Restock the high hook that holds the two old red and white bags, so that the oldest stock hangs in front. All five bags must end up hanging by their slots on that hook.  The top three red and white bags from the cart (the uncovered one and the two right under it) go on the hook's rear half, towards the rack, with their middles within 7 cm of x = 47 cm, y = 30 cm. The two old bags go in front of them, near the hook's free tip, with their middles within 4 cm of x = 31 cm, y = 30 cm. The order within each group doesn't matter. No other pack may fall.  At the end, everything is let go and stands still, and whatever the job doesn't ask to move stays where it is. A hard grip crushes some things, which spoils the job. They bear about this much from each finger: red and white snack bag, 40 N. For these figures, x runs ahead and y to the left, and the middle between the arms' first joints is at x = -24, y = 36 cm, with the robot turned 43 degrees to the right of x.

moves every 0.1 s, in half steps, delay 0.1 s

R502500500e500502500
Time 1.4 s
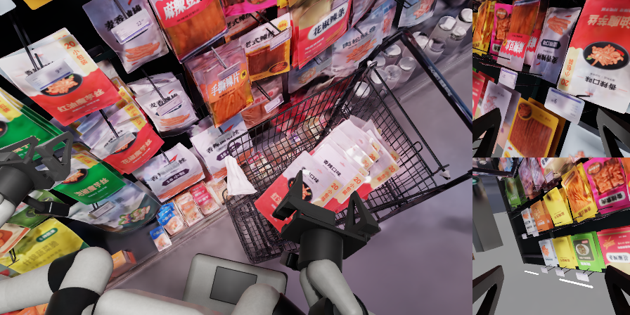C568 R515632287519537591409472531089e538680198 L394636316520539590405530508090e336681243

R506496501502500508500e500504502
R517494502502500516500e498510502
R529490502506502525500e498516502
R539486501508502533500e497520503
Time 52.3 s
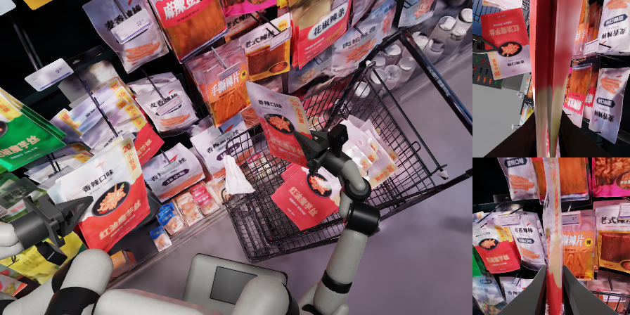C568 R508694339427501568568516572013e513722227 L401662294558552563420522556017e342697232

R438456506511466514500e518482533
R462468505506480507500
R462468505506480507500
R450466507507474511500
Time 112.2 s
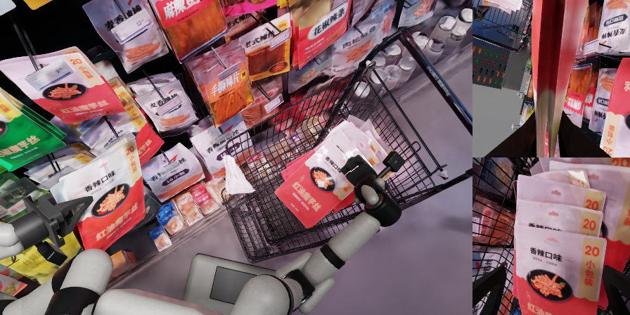C568 R560755332503576565568546443085e504721247 L401662294558552563420522556016e342697232

R494550508489492507500
R501530506493496504500
R506520507496496501500
R506516509498496500500
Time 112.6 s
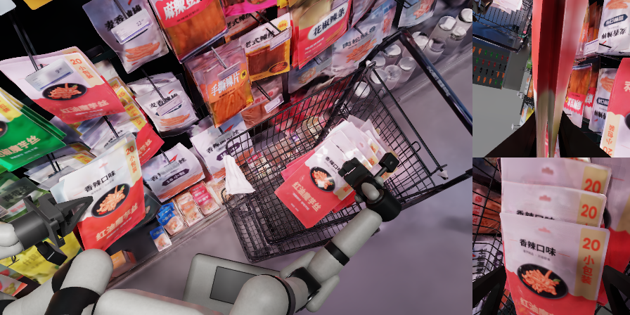C568 R558764332496580559567546442085e507719247 L401662294558552563420522556016e342697232

R505520505496498501500
R505518503
R502510508500498498500
R504508507500496500500
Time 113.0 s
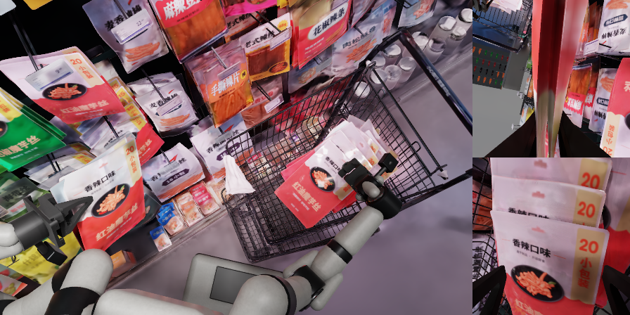C568 R558768333494582557567546442085e510717248 L401662294558552563420522556016e342697232

R503510505498496500500
R507508505
R506506507
R503502505
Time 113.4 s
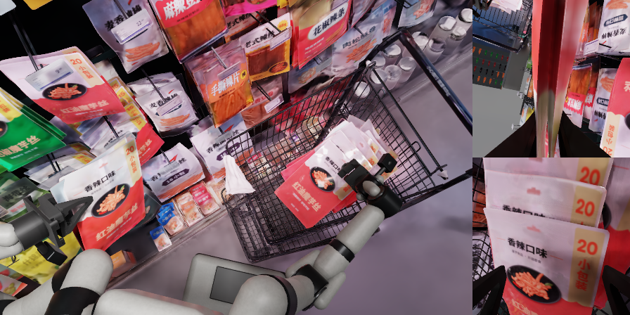C568 R558771333492583556568546442085e511716249 L401662294558552563420522556016e342697232

R503498505
R503496505
R503496505
R503496505
R503496505
R503498503
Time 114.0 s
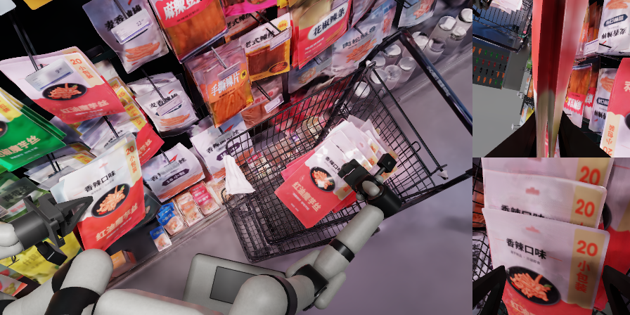C568 R558772333492583556568546442085e511716249 L401662294558552563420522556016e342697232

hold
hold
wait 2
R502504500
R502510500
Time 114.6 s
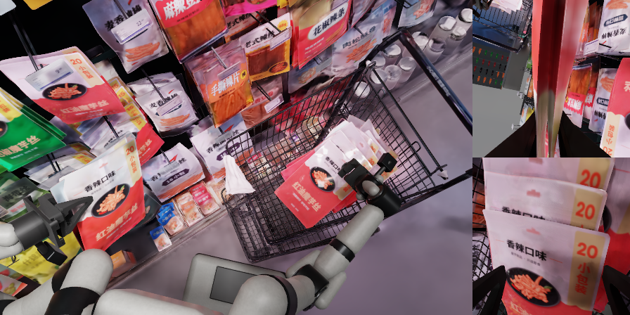C568 R558771333492582556568545443085e512716248 L401662294558552563420522556016e342697232

R502512500
R502514498
R504514499
R503512497
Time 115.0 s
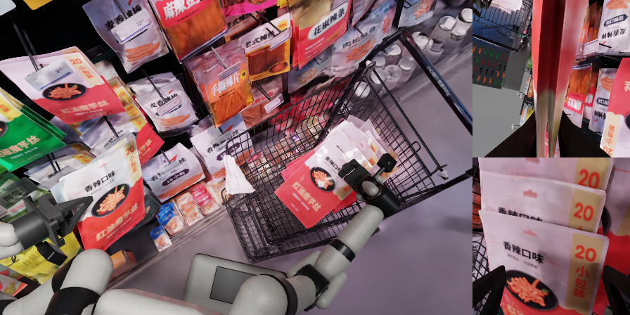C568 R559773334492582556568545443085e512715248 L401662294558552563420522556016e342697232

R502512498
R500514498
R500516498
R500514498
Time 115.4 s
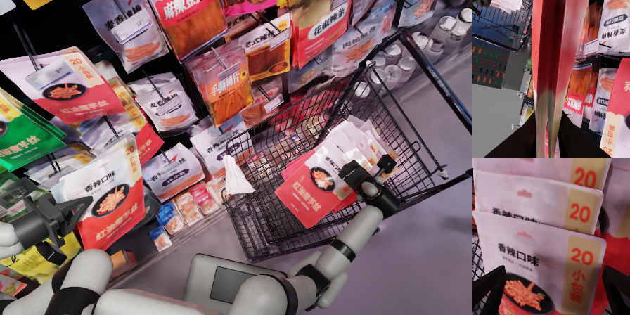C568 R559776334493582556568545443085e513715248 L401662294558552563420522556016e342697232

R500516498
R500512498
R500514498e510494498
R502514498e510494498
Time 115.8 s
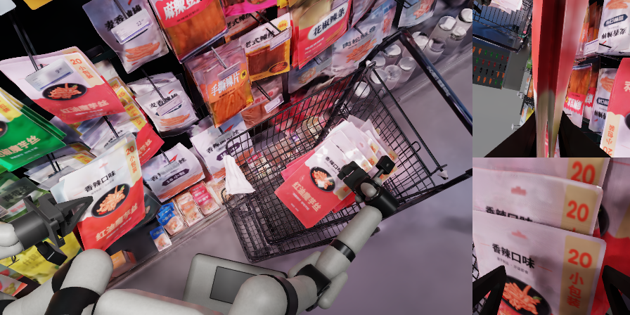C568 R559778334493582556569545443085e513715248 L401662294558552563420522556016e342697232

R501514496
R502506498
hold
hold
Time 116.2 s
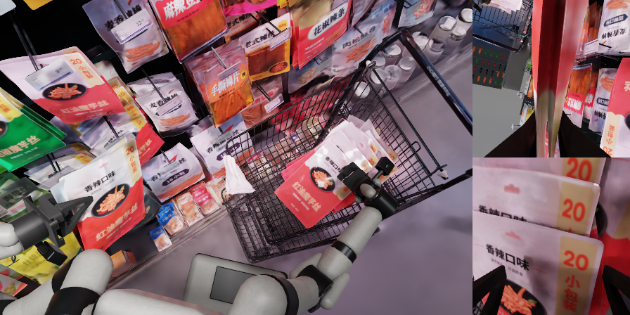C568 R559780333493582556569545443085e514714248 L401662294558552563420522556016e342697232

hold
R498504500498500502494
R497506503498500502494
R499506506498500500488
R499506506500500500488
R500504502503498503488
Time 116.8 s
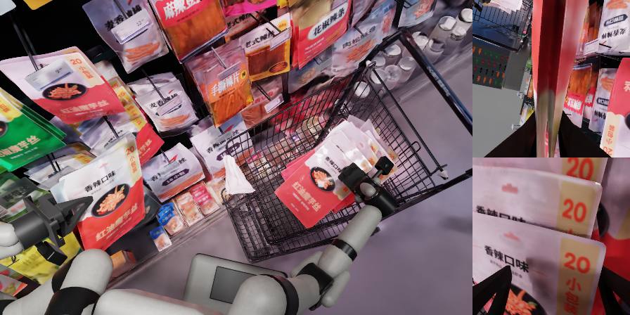C568 R559781334492583555568545442071e515713249 L401662294558552563420522556016e342697232

R503504497505496505488
R506504492502498502488
R507504494498502498488
R505506497496502499488
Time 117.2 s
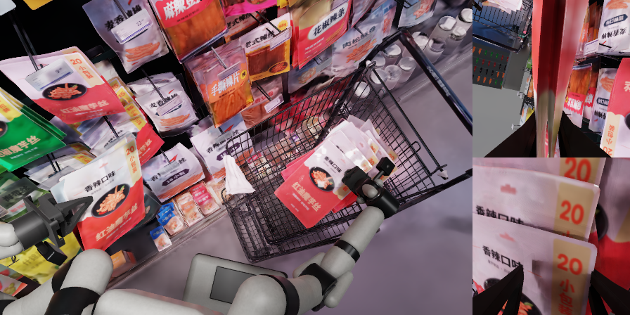C568 R560781334490582557568547444052e516712249 L401662294558552563420522556016e342697232

R505508497495502497488
R504504499500502498488
R500502500500500500488
R498502498500500500488
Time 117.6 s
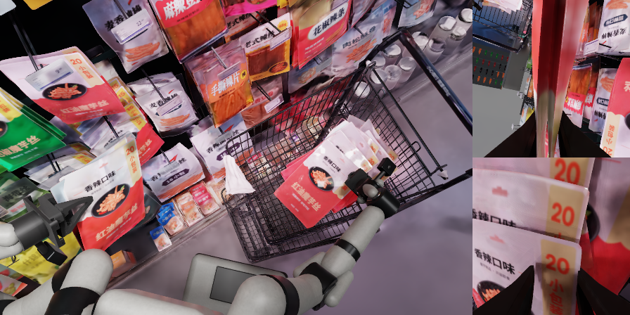C568 R561782333492583556568545443032e516712249 L401662294558552563420522556016e342697232

R494502501500500500488
R489490498503498503488
R489478496506496507489
R484468493509496510492
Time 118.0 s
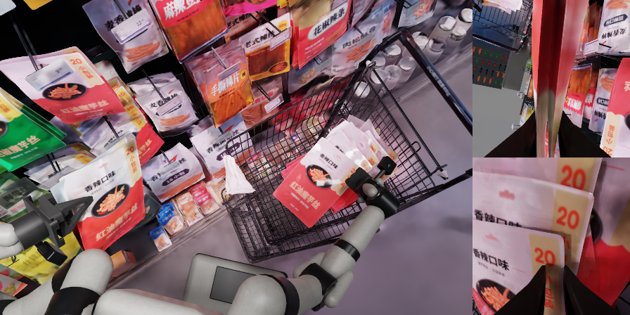C568 R561781334492582556569545444015e516712249 L401662294558552563420522556016e342697232

R485464489511496512494
R484460485517492519500
R480458486524488523500
R483454488521490518500
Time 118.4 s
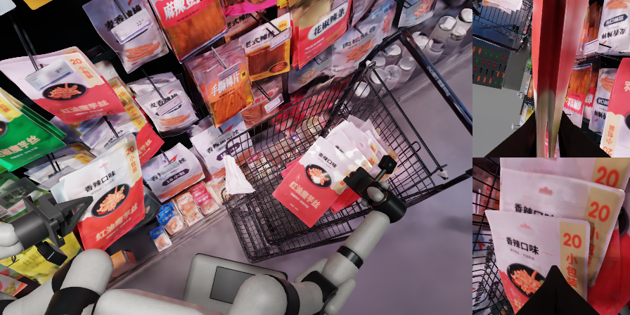C568 R557771334480573565567559454000e516715244 L401662294558552563420522556016e342697232

R479454488514492515500
R481472496509496510500
R495492495
R499504494
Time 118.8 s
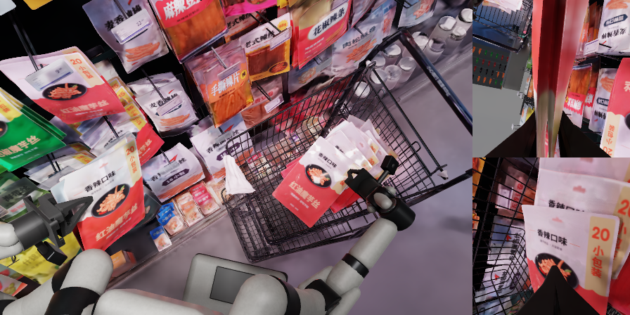C568 R554764333472565570564567463000e518716240 L401662294558552563420522556016e342697232

R497502497
R500500498
hold
hold
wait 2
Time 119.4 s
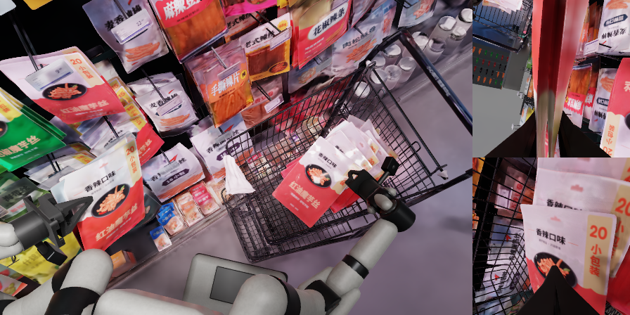C568 R554764333472565571564568463000e518716240 L401662294558552563420522556016e342697232

hold
R501506504497500497521
R502510510496500493521
R506514515493498489536
R506516517493498487524
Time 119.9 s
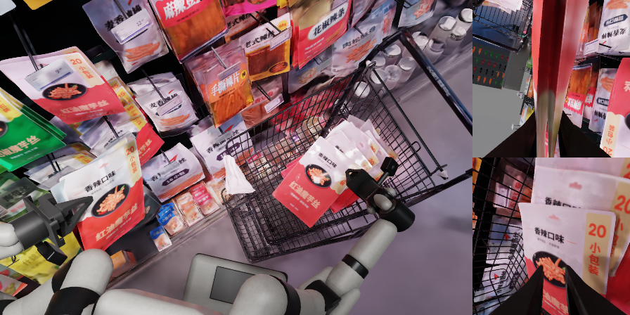C568 R554765333472566569564567462024e518716240 L401662294558552563420522556016e342697232

R508508519495500489535
R510506516497500488524
R505508511496500491513
R503510512496500491523
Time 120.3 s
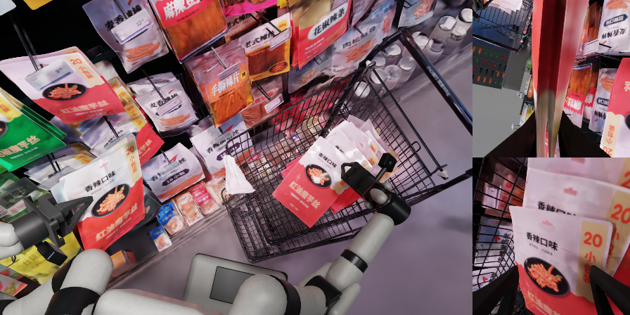C568 R554767335475570567568562461063e518714242 L401662294558552563420522556016e342697232

R507510515496500491522
R502508516496500493513e508490508
R502502510
R503498505
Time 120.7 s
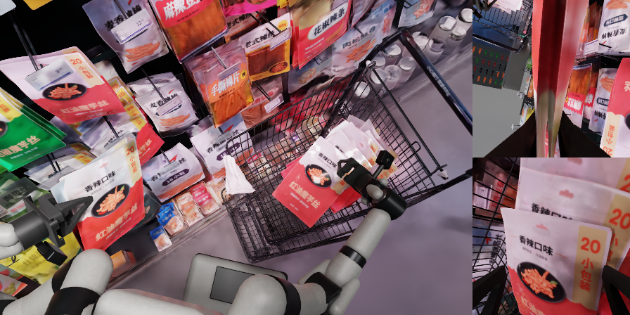C568 R555770337478573565570558459084e518713244 L401662294558552563420522556016e342697232

R511498502
R509498502
R509500502
R506500501
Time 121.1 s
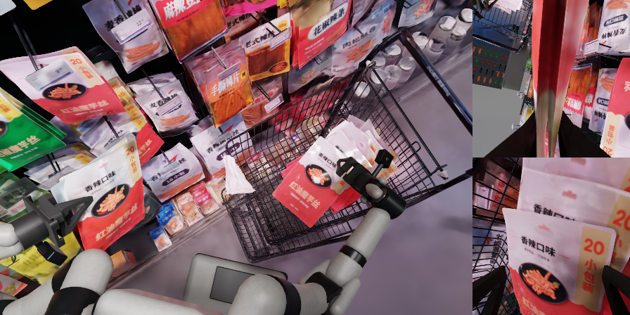C568 R554769337478573565570558459084e519713244 L401662294558552563420522556016e342697232

hold
hold
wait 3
R502506500
R504510499
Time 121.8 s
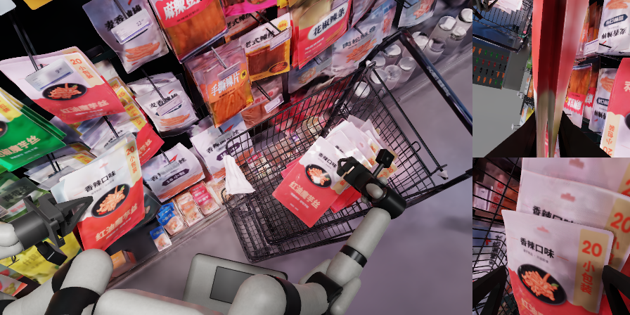C568 R555769338479573565571557459084e519713244 L401662294558552563420522556016e342697232

R504510499
R504510501
R505510503
R504508501
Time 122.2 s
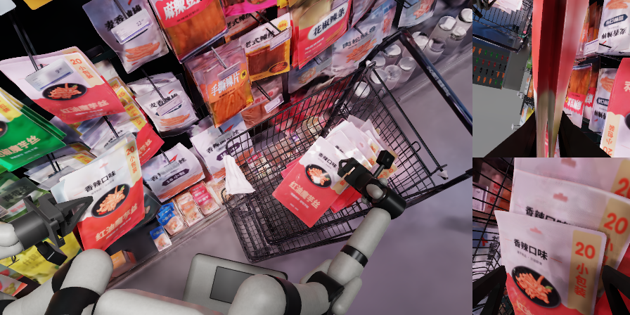C568 R556771337479573565571557458084e520712244 L401662294558552563420522556016e342697232

R502508502
R500512500
R498512500
R498512500
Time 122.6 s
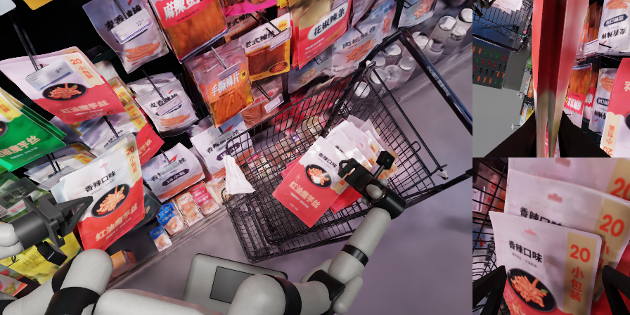C568 R556774338480573565571557458084e520711245 L401662294558552563420522556016e342697232

R500512500
R500508500
R500510500
R498512502
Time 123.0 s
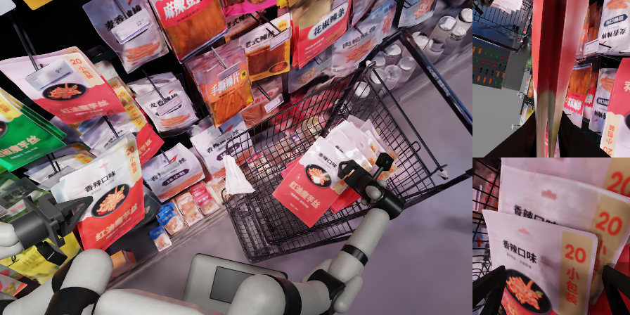C568 R557776337479573565571557458084e520711245 L401662294558552563420522556016e342697232

R498512500
R498510500
R497512503
R500500500
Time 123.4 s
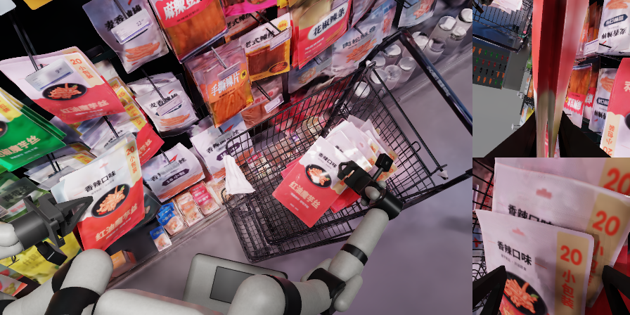C568 R557778338480573565571557458084e520710246 L401662294558552563420522556016e342697232

R500500500
R500498498
hold
hold
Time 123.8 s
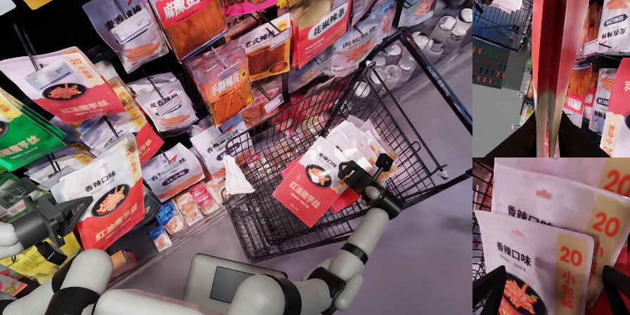C568 R557778338480573565571557458084e521710246 L401662294558552563420522556016e342697232

hold
hold
R497502503502500498494
R493506506503498495494
R493510506501500496488
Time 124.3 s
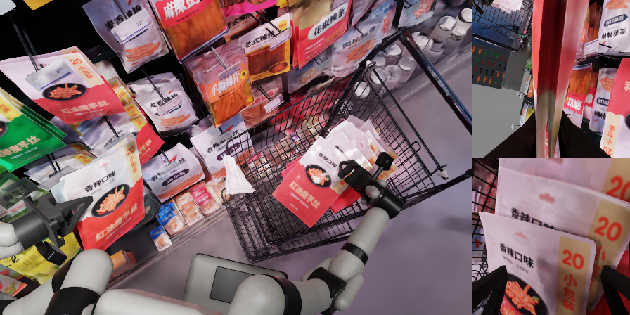C568 R557777339480573566572557459080e520710246 L401662294558552563420522556016e342697232

R493514504500500498488
R493512506500500500488
R490512509500500502488
R493512506500500502488
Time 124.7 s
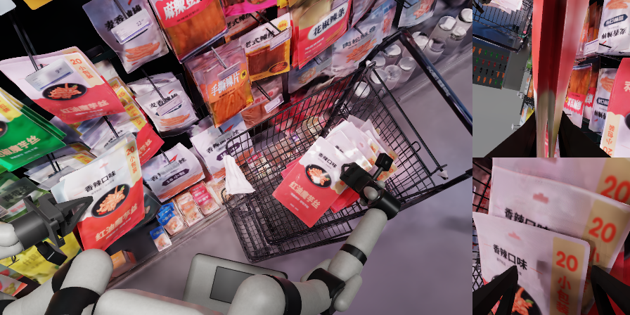C568 R558779338482573566573555459061e520710246 L401662294558552563420522556016e342697232

R493510506500498502488
R493512504500498502488
R493512504502498502488
R494508501500498502488
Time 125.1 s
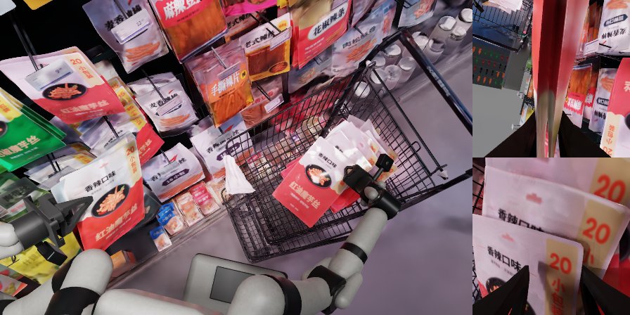C568 R559781338482573566573555458044e521709247 L401662294558552563420522556016e342697232

R494506501500500500492
R492504502
R492504502
R495502503
